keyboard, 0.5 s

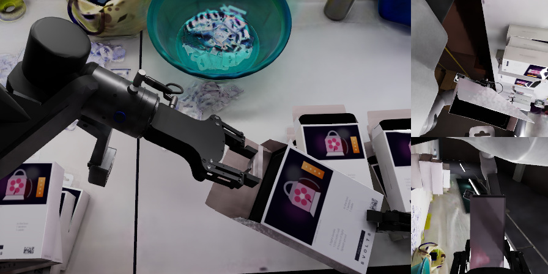R 235 531 95, -95 -28 11, 27 -96 -11, 48. L 57 443 146, 86 43 -27, 13 33 94, 39. Camera 803, 1 92 39, 100 -1 0

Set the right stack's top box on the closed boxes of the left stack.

R> r1 s1 q1 x43 L> a1 f4 s3 i6 e5 l5 x7
